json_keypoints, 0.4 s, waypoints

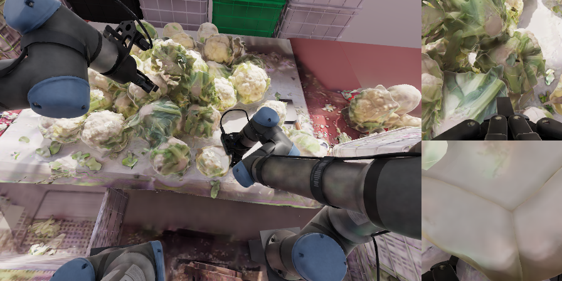R 377 -136 17, -7 34 -94, 98 21 0, 70. L 503 120 344, 34 -40 -85, -77 -64 0, 0. Camera 70 2 757, 49 -9 -87, -9 -99 5
{"right": {"points": [385.5, -176.6, 129.7, 332.7, -145.7, 17.1, 420.3, -126.9, 16.9]}, "left": {"points": [462.1, 168.9, 446.2, 494.8, 113.8, 344.2, 510.3, 126.8, 344.1]}}

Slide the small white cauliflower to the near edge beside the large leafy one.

{"right": {"points": [388.4, -188.9, 148.6, 335.9, -157.9, 36.0, 423.5, -139.1, 35.9]}, "left": {"points": [462.1, 168.8, 446.2, 494.6, 113.7, 344.2, 510.4, 127.0, 344.1]}}
